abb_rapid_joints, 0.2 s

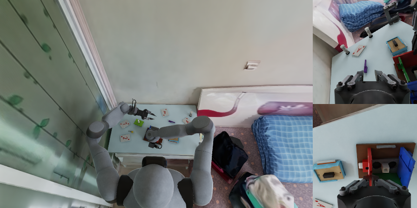R joints 32 79 -89 100 -20 -23 -70, 475 -2 79, 41 -10 -91, 26 97 1, 8. L joints -21 -58 84 -51 -52 -37 48, 612 33 137, 2 -84 -54, -87 25 -42, 27. Camera -103 -24 1396, 56 3 -83, 3 -100 -2
T_ROB_R: MoveAbsJ [32.1,78.9,-89.2,99.6,-19.9,-22.8,-70.1], vmax, fine, tool0;
T_ROB_R: g_MoveTo 8.0;
T_ROB_L: MoveAbsJ [-20.9,-58.4,84.3,-51.0,-51.6,-37.0,48.1], vmax, fine, tool0;
T_ROB_L: g_MoveTo 27.5;

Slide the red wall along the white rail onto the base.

T_ROB_R: MoveAbsJ [31.7,79.0,-88.7,99.3,-20.2,-22.6,-70.3], vmax, fine, tool0;
T_ROB_R: g_MoveTo 0.0;
T_ROB_L: g_MoveTo 27.8;
